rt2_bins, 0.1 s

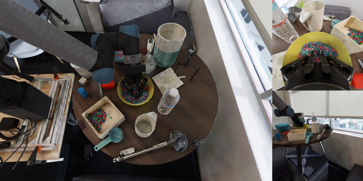R 643 -42 31, 5 -62 -79, -100 -8 0, 12. Camera 628 -313 607, 3 45 -89, 100 -6 0

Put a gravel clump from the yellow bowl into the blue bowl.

0 128 128 136 128 128 128 254
